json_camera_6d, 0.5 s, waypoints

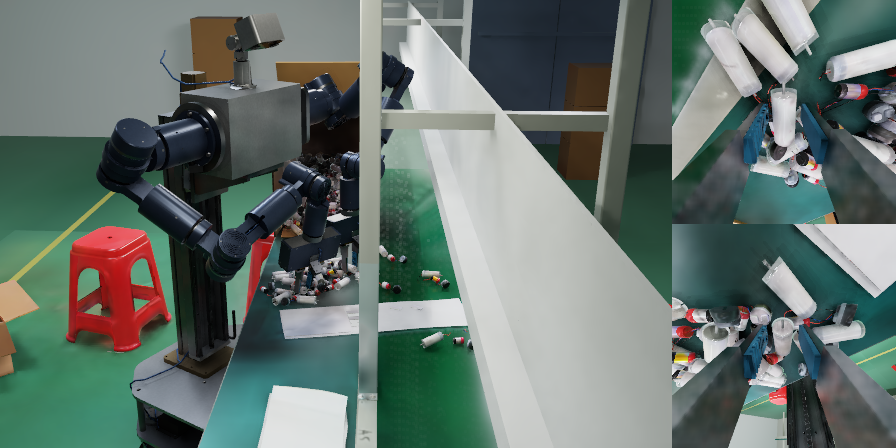R -88 164 1893, -17 82 54, -78 22 -58, 31. L 40 120 2035, 0 94 35, -75 23 -61, 31. Camera 842, 0 -94 -34
{"right": {"position": [-0.088, 0.164, 1.893], "rotation": [0.601, 0.521, -0.606, -0.781, 0.224, -0.582], "gripper": 0.031}, "left": {"position": [0.040, 0.120, 2.035], "rotation": [0.657, 0.261, -0.707, -0.754, 0.234, -0.614], "gripper": 0.031}}

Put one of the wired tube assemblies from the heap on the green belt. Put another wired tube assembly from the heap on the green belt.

{"right": {"position": [-0.088, 0.165, 1.893], "rotation": [0.600, 0.520, -0.608, -0.782, 0.221, -0.582], "gripper": 0.010}, "left": {"position": [0.038, 0.120, 2.034], "rotation": [0.656, 0.262, -0.708, -0.754, 0.228, -0.615], "gripper": 0.011}}
